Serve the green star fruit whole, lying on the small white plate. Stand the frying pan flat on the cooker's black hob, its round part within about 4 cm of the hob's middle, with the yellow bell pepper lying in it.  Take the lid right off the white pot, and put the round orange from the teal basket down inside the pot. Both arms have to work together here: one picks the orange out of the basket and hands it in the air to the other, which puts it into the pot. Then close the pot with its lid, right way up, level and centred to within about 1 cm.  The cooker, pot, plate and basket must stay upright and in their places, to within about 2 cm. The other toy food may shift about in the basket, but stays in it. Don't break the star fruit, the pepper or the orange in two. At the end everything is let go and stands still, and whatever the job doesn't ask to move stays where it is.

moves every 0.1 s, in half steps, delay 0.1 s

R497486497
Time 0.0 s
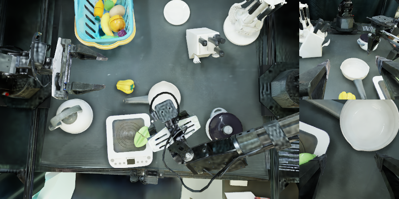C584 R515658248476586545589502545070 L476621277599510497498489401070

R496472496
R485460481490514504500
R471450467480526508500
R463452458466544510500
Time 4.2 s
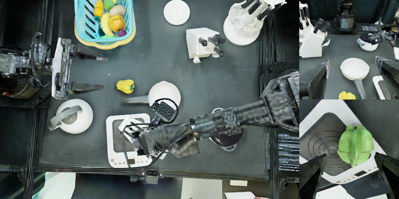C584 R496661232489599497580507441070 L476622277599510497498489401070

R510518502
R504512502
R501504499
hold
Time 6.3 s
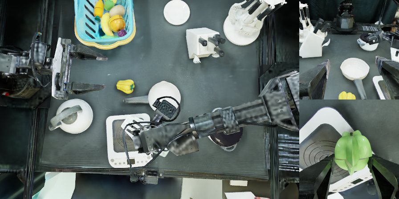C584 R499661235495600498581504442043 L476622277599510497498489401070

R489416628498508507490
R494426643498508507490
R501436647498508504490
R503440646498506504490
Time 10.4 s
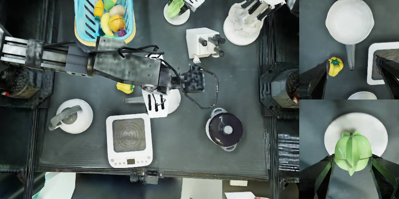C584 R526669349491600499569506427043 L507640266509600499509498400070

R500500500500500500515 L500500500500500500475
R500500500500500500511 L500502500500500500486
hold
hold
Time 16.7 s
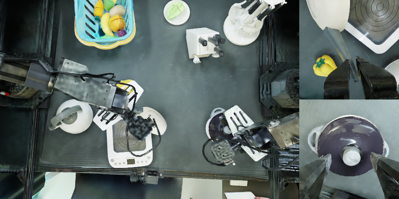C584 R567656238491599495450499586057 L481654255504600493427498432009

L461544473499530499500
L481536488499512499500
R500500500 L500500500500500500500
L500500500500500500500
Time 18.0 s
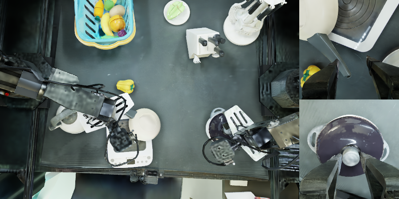C584 R567656238491599495450499586026 L475658251501600491416496446047

R500500500500500500487 L556454521488446536507
R500500500500500500487 L563468526486440543500
R500490500 L559478524486450541500
R497482500 L554484523486458535500
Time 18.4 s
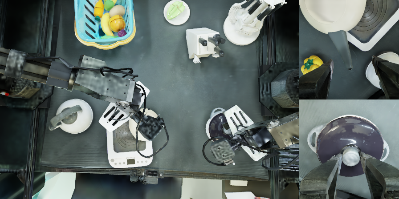C584 R567656238491599495450499586026 L483651253483597483440476424060

R500464503 L546486517488472525500
R499446501 L538488514491480517500
R515440516498506504490 L524490508496490507500
R532442531498510504490 L514492503497494503500
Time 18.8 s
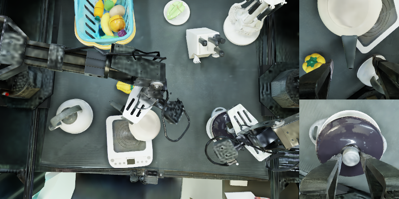C584 R569652239492600497450499587026 L490649256472592474457464417060

R555460555498522504490 L507494502
R573482577499530501490 L506494503
R554496595500536500490 L505494506
R530502601500536500490 L505494506
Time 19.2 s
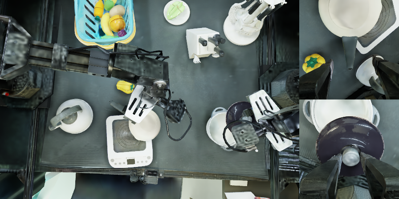C584 R578646249490599497461499592026 L491649256472592473458463417060

R496508603501538499490 L504496504
R474514601500538497490
R468540583499538499490
R470564567499536499490
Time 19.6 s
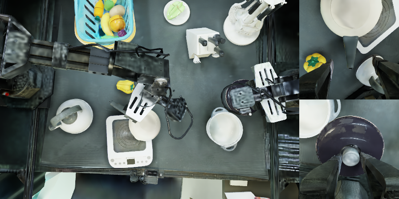C584 R578647266489599499482499598026 L491649256472592472459463417060

R480586540500530500490
R488596525500526500490
R494584511500518500490
R498568507500510500490
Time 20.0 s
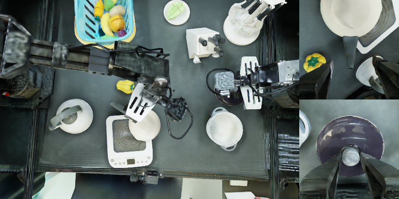C584 R574662273489599501499499600026 L491649256472592472459463417060

R500546506
R501530504
R501516504
R501508504
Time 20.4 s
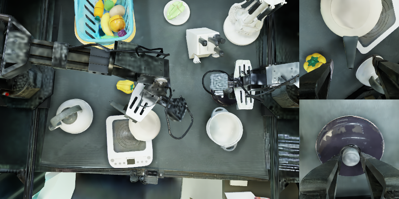C584 R573670273489599501501499600026 L491649256472592472459463417060

R503504503
R503502503
R503502503
R503502503
R503502503
hold
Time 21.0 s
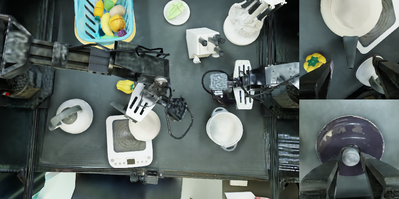C584 R574670273489599501502499600026 L491649256472592472459463417060

hold
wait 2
L493514498499502501493
L483526497497504503493
L468552492494506508495
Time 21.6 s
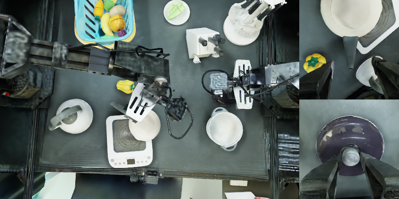C584 R574670274489599501502499600026 L491649256472592472459462417056

L458574487493508513500
L459574483494506508500
L464568482497504506500
L474550484
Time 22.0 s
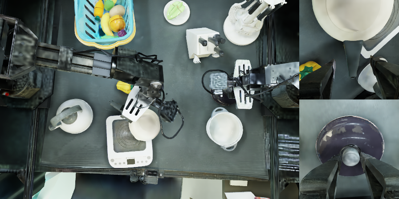C584 R574670274489599501502499600026 L486660255468590470459458419053

L478538482
L483522485
L486512488
L487508493
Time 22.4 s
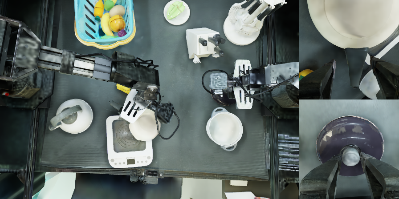C584 R574670274489599501502499600026 L484665254468590469459458419053

L487508493
L487506493
L487506493
L492506494
L494504497
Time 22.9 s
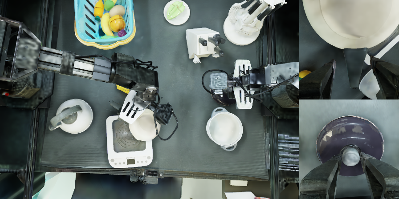C584 R574670274489599501502499600026 L483665253467589470459457420053

hold
hold
hold
hold
R501502501499500499530 L500500500500500500460
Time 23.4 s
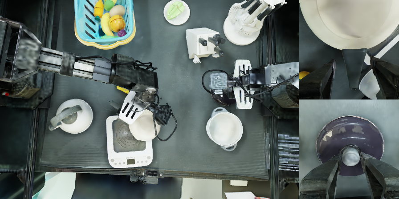C584 R574670274489599501502499600026 L482666253466589470458457420053

R499500501500500500530 L500500500500500500460
R500500500500500500522 L500500500500500500470
L501498499501500499487
L501498499501500499488
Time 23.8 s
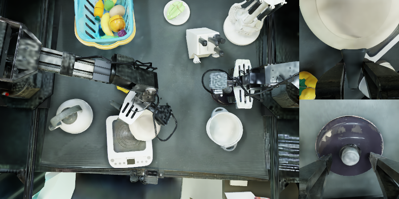C584 R574670274489599501502499600055 L482666253466589470458457420021

L501500499500500500488
hold
R500498500500500503500 L503496500500498494490
R500494500500500508500 L503492500502496490490
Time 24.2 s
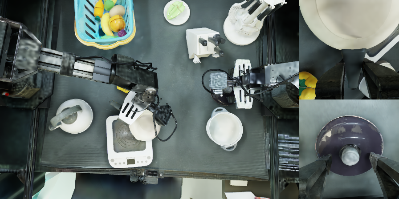C584 R574670274489599501502499600055 L482666253466589470458457420021

R499486501499502520500 L504482502503492480490
R497480500499502528500 L506470503504488472490
R494470500499502542500 L513452505504484458490
R493462498498504551500 L515444508503480448490
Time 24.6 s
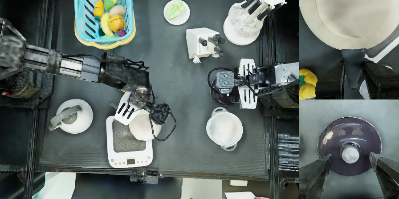C584 R573667274477597501503500600055 L483664253478593470457464417021

R487456498500504558500 L518440508503478442490
R484456498500502561500 L518438508502478441490
R477454496498500562500 L520438509502478441490
R473450492498498562500 L522438509500478439490
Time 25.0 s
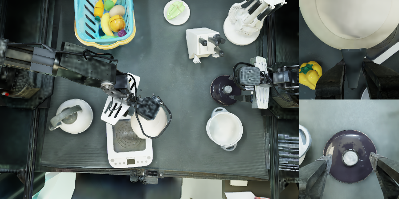C584 R571660273445583501504502600055 L486654254514595471458480412021

R463442490497498564500 L526438514498478439490
R455438487497498564500 L529438514498478439490
R435426481497496564500 L532438514495478439490
R422416475497494561500 L535436514495480439490
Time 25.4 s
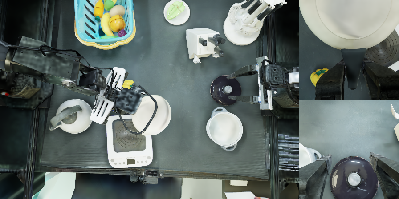C584 R564649272417556499502505600055 L490644256551583475464493407021

R400408470500494561500 L538436517493478440490
R389406467500496561500 L542434518493478440490
R382406471502502561500 L548434518493478440490
R383412475504504560500 L550432521492478439490
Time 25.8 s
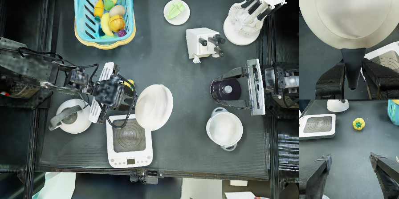C584 R548635267403523496497505600055 L496633258579558480475501403021

R399432483506508550500 L554434523490478440490
R414448490504510543500 L556436521490480440490
R439466494503508530500 L553448521493482446490
R456476497504506521500 L549454520494484450490
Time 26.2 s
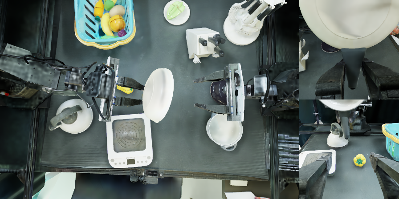C584 R531625264400497500500502600055 L505620262596524490489502401021

R476484498502502511500 L539466515496488460490
R487488498501500507500 L532472511497492467490
R493490496 L525480506496494479490
R494490497 L520484503498496486490
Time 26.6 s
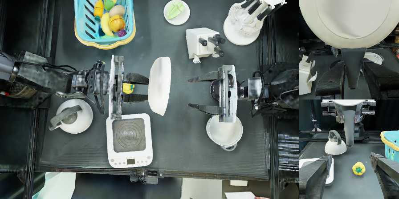C584 R528624264400492502502500600055 L511614265600502496496501400021

R496490498 L514490500499498493490
R496488498 L510494499
R496492498 L508496500
R499494499 L508498500
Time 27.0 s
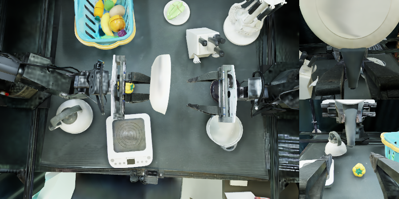C584 R527623264400490502502500600055 L512613265600498498498501400021

L508498500
L508498500
L506496500
L503498503
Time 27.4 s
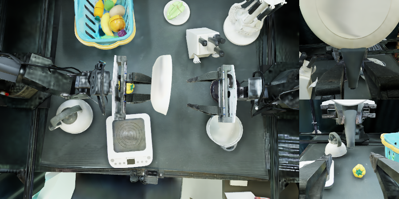C584 R527623264401490502502501600055 L513613265600498497497501400021

hold
hold
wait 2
R483496499
R467494500
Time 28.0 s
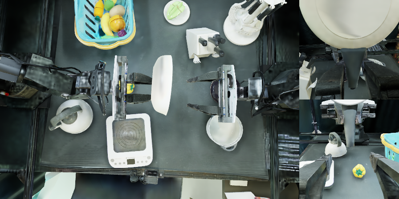C584 R527623264401490502502501600055 L513613265600497497497501400021

R440496504
R419496510
R419498510
R426496509499504499500
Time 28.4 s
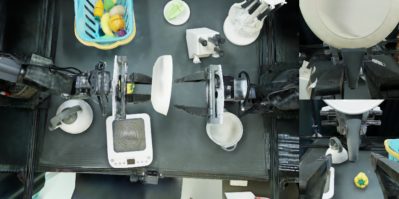C584 R517620263401489501501500600055 L513613265600497497497501400021

R445500508
R460502507
R479504509
R490504510
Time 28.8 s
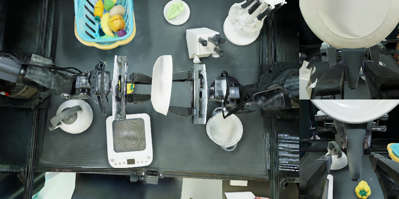C584 R508619263401489502502500600055 L513613265600497497497501400021

R495504510
R498504507
R498504507
R498504507
R498504507
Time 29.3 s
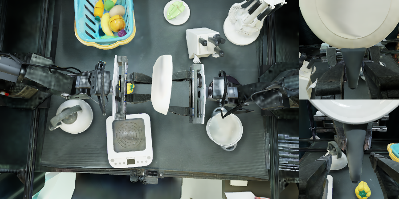C584 R507619263401489502502500600055 L513613265600497497497501400021

R498502504
hold
hold
hold
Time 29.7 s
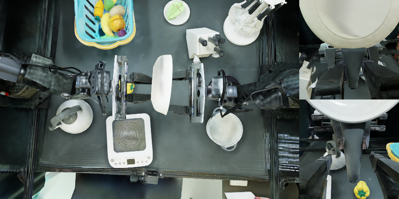C584 R507620264401489502502500600055 L513613265600497497497501400021

hold
R500500500497498500460
R500500500500500500460
R500500500500500500465
R500500500500500500485
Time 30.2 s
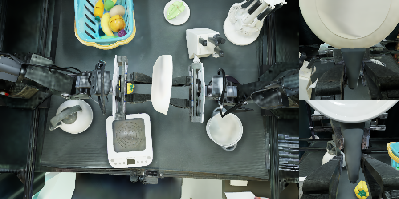C584 R507620264401489503502501600018 L513613265600497497497501400021

R500500497500498500493
R500500497500498500493
R500500497500498500493
hold
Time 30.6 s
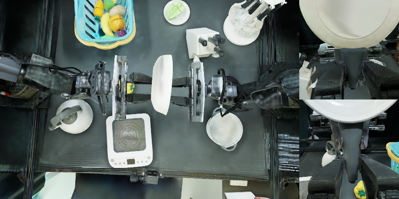C584 R507620265401489503502501600014 L513613265600497497497501400021

hold
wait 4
L500502500500500500540
L501500499500500500540
L500498500500500500540
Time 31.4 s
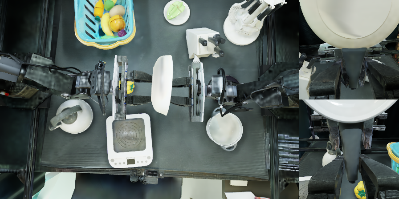C584 R507620264401489502502501600014 L513613265600497497497501400041

L499500499500500500520
L500502500500500500507
L500502497
hold
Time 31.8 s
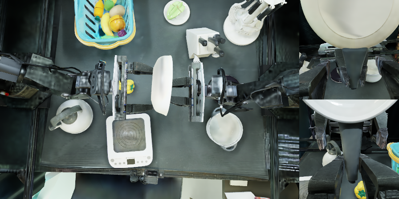C584 R507620264401489502502501600014 L513613265600497498498501400070

hold
L482500498503502506500
L466500499504504510500
L434508518508504520500
L413512536512504527500
L406524578513494537500
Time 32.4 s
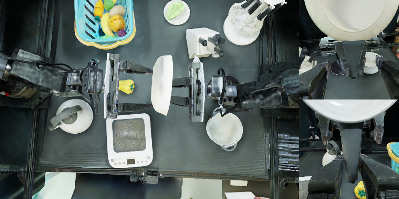C584 R507620264401489502502501600014 L506614266600505495495503400070

L409536610516486543500
R502504496500498494490 L420546633513478551500
R502510493499498490490 L431548642511474556500
R502518482499494479490 L438548644505476558500
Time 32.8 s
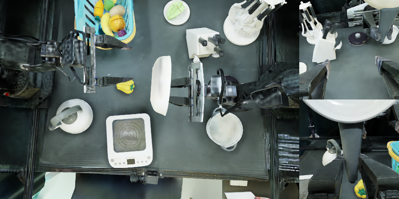C584 R506621264400492502502501600014 L491619285595532506502511401070

R502524473499488470490 L443540644501476559500
R504534463498484458490 L446536638491478558500
R504540458499482449490 L446540636485478560500
R503544453500482445490 L450538627480484557500
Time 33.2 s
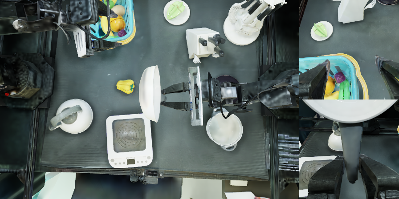C584 R507628260401514495495502600014 L481627311575563518512514402070

R503544451505482444490 L453534619477488554500
R503546453506482442490 L460528598477492543500
R504542455506484442490 L469520581478494535500
R503544459510484441490 L479514556482498522500
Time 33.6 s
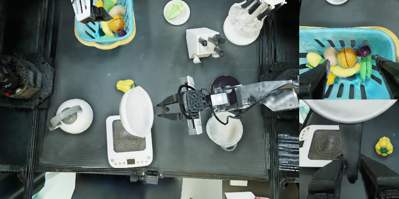C584 R509639251416553485485505599014 L472634333548587512517504402070

R504550461512484440490 L488508539487500515500
R504552463512486440490 L494502520493500507500
R504552466515488440490 L501498507
R504550469516488441490 L501496501
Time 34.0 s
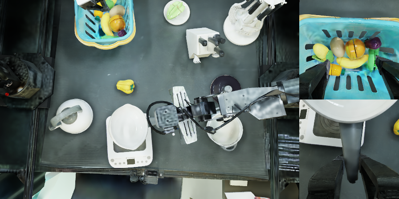C584 R510648245439578484479504598014 L470636337542590508518500402070

R504548472517488443490 L501496501
R502544482517492448490
R502538487517494454490
R499526493514496465490
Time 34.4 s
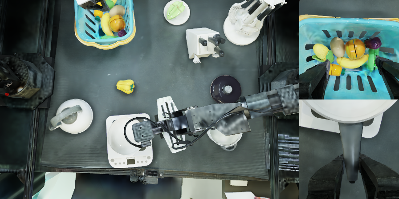C584 R511658241471595490475502597014 L471636338542590508518500402070

R497518497511498473490
R496506498506498483490
R496500501505498490490
R494494500
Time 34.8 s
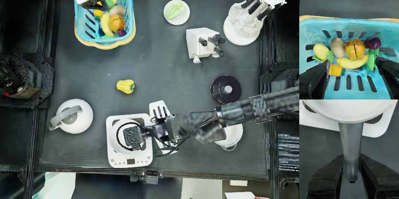C584 R512663240488599496474501597014 L471635338542590507518500402070

R496492498
R496490498
R496490498
R496490498
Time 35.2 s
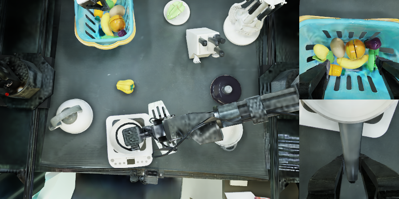C584 R512663240489599497474500596014 L471635338542590507518500402070

R496492498
R497492500
R497494500
R500496500
